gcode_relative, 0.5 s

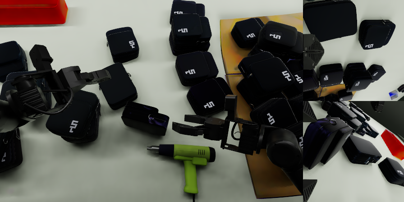R 371 -36 98, 30 85 -43, 49 -52 -70, 108. L 479 210 234, 55 -48 -68, 14 -75 64, 0. Camera 160 47 779, 39 1 -92, 3 -100 0

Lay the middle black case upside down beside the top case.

T1 G91 G1 X2.5 Y5.4 Z9.2 A-13.6 B-26.7 C22.2 S107.8
T2 G91 G1 X19.5 Y5.2 Z22.4 A1.1 B-11.1 C-5.3 S0.0
